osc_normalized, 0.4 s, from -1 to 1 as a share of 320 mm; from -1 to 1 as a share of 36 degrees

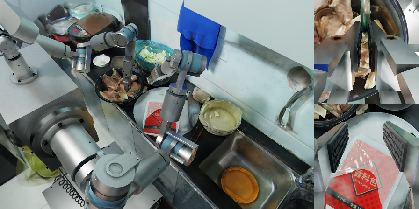R 469 -12 269, 24 54 -81, 95 -32 7, 40. L 414 174 119, -13 11 -99, -80 -60 4, 6. Camera -21 -562 979, 43 47 -77, 74 -67 1

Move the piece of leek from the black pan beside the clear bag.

[0.000, 0.000, 0.000, 0.000, 0.000, 0.000, 0.11, 0.069, -0.070, -0.026, -0.094, 0.012, -0.395, 0.96]
